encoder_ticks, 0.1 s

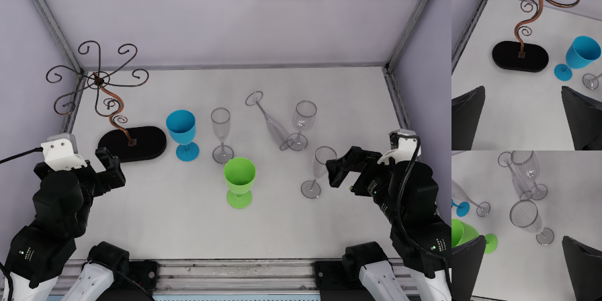R joints 12 24 48 -46 1 21, 184 -259 273, 92 16 -36, 4 -94 -33, 90. L joints -22 22 49 -46 -29 -17, 181 310 292, 95 13 -28, 18 -97 14, 90. Camera -184 2 958, 51 2 -86, 0 -100 -3
2182,2320,2595,1524,2064,2287,90,1795,2301,2611,1528,1717,1858,90

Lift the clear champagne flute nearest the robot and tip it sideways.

2267,2242,2485,1659,2119,2145,81,1841,2453,2751,1602,1790,1946,90
